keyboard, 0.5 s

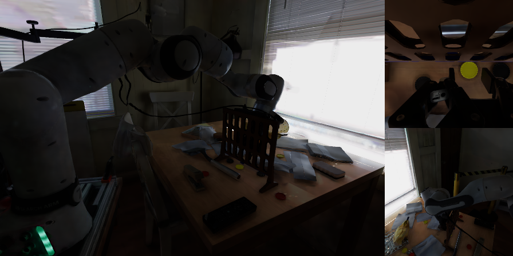R 217 363 743, -38 88 -28, -55 3 84, 45. Camera 422, 0 31 95, 100 0 0

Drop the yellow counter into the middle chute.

> a4 f12 s2 k1 j1
